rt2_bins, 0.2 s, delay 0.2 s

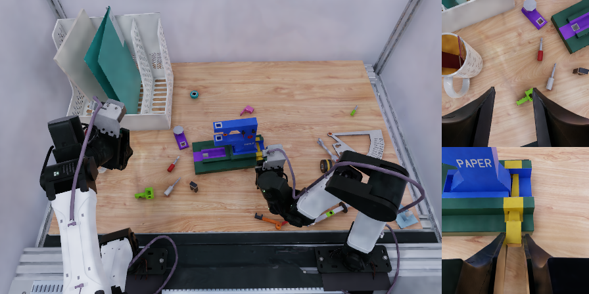R 279 -79 38, 95 12 -29, 13 -99 0, 16. L 229 302 238, 78 -26 -57, -34 -94 -4, 37. Camera -200 51 920, 53 0 -85, -1 -100 -1

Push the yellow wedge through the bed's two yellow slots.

0 128 128 128 128 128 128 255 128 128 128 128 128 128 146
